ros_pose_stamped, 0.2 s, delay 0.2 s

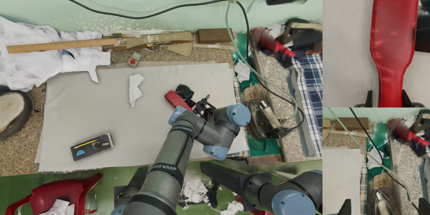R 376 -371 435, 50 -1 -87, -1 -100 1, 88. L 356 -44 37, 7 18 -98, 72 -69 -8, 38. Camera 268 184 850, 21 -6 -98, -8 -100 4
right_pose: {position: {x: 0.3760, y: -0.3711, z: 0.4349}, orientation: {x: 0.966, y: -0.005, z: 0.259, w: 0.006}}
right_gripper: {position: 0.0876}
left_pose: {position: {x: 0.3563, y: -0.0441, z: 0.0367}, orientation: {x: -0.918, y: -0.385, z: -0.067, w: 0.070}}
left_gripper: {position: 0.0384}

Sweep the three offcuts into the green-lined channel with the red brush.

left_pose: {position: {x: 0.4362, y: -0.1466, z: 0.0367}, orientation: {x: -0.950, y: -0.296, z: -0.074, w: 0.065}}
left_gripper: {position: 0.0005}
